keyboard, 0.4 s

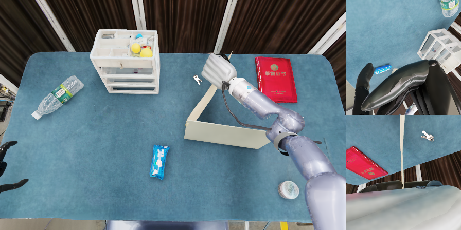R 164 654 413, 30 80 52, -86 -1 51, 0, tips 2 96 102, -14 105 134, -18 79 85, -37 77 79, -49 76 65. L -437 647 98, 53 69 50, -18 -49 86, 102, tips 18 68 139, 24 157 142, 28 79 84, 40 79 69, 58 77 63. Camera 862, 0 93 36, 100 0 0

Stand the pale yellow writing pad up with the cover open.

R> a1 x1
